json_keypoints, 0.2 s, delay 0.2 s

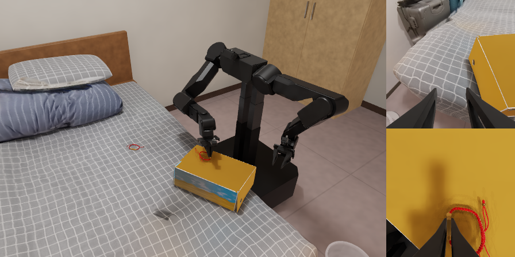R 363 207 149, 12 33 -94, 95 -32 0, 5. L 153 472 173, 85 37 -38, 39 -92 -2, 39. Camera 1067 1112 1097, -46 -69 -56, -83 55 0
{"right": {"points": [348.9, 167.5, 261.3, 350.7, 211.3, 148.9, 374.8, 203.1, 149.0]}, "left": {"points": [50.8, 427.5, 218.2, 164.3, 444.7, 172.3, 141.0, 499.3, 173.7]}}

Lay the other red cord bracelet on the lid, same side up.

{"right": {"points": [344.0, 172.4, 252.4, 336.2, 218.7, 139.8, 378.1, 204.6, 139.7]}, "left": {"points": [50.8, 427.4, 218.4, 164.3, 444.5, 172.3, 140.9, 499.4, 173.7]}}
